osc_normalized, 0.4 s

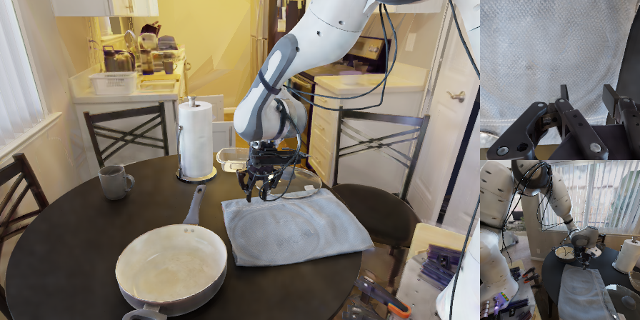R 555 -123 107, 5 9 -99, 63 77 10, 45. Camera 135 564 600, 52 -75 -42, -82 -57 -1

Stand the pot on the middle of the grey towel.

[-0.054, 0.278, -0.001, 0.009, -0.019, -0.039, -0.01]
